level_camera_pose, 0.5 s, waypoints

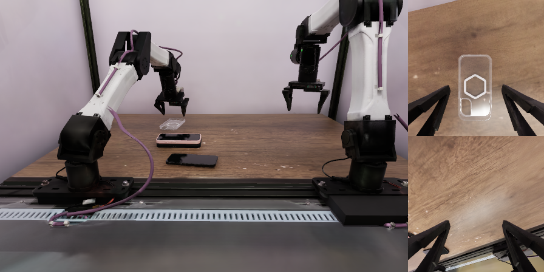R 335 179 813, 0 100 -1, 84 -1 -54, 88. L -134 249 1058, 7 91 40, 98 2 -21, 87. Camera 303, 0 32 95, 100 0 0
R584545453500600499584499446088 L467562514507591540598502479087

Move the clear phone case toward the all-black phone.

L466568515506592538598502478088
